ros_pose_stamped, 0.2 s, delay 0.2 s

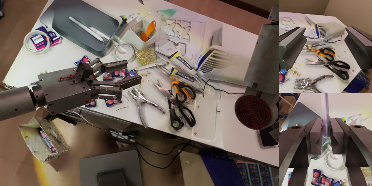R 644 -170 253, 55 35 -75, 10 -93 -36, 10. L 420 -94 238, 26 -93 -25, -84 -35 43, 53. Camera 265 -27 640, 23 -19 -95, -15 -97 16
right_pose: {position: {x: 0.6445, y: -0.1704, z: 0.2529}, orientation: {x: -0.936, y: 0.009, z: -0.294, w: 0.192}}
right_gripper: {position: 0.0097}
left_pose: {position: {x: 0.4203, y: -0.0936, z: 0.2384}, orientation: {x: 0.722, y: -0.324, z: 0.390, w: 0.470}}
left_gripper: {position: 0.0527}

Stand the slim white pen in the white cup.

right_pose: {position: {x: 0.6422, y: -0.1688, z: 0.2506}, orientation: {x: -0.870, y: 0.348, z: -0.199, w: 0.286}}
right_gripper: {position: 0.0000}
left_pose: {position: {x: 0.4205, y: -0.0936, z: 0.2384}, orientation: {x: 0.722, y: -0.324, z: 0.391, w: 0.470}}
left_gripper: {position: 0.0543}
